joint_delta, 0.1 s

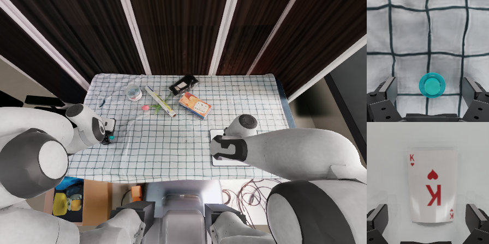R joints 0 11 -1 -153 0 165 42, 413 -260 40, 0 0 -100, -100 -3 0, 80. L joints 10 22 9 -140 -9 161 71, 448 422 20, -1 0 -100, -100 -3 1, 68. Camera 186 -22 865, 40 1 -92, 3 -100 0

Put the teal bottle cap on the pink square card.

R500422499483499438501499 L500492501495501498501499
